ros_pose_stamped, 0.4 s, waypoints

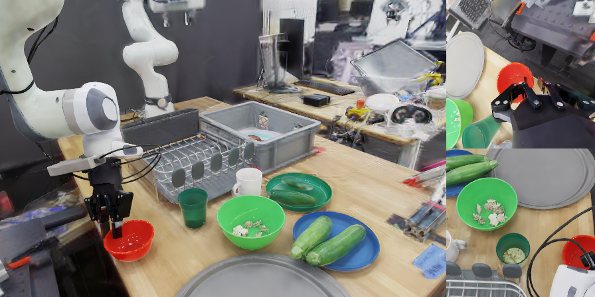R 311 60 48, -22 -46 -86, -53 80 -29, 31. Camera 238 -529 493, 51 75 -42, 81 -58 -5
pose: {position: {x: 0.3109, y: 0.0599, z: 0.0479}, orientation: {x: 0.247, y: -0.932, z: 0.202, w: 0.171}}
gripper: {position: 0.0305}

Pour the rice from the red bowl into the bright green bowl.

pose: {position: {x: 0.3100, y: 0.0645, z: 0.0646}, orientation: {x: 0.247, y: -0.932, z: 0.202, w: 0.171}}
gripper: {position: 0.0298}
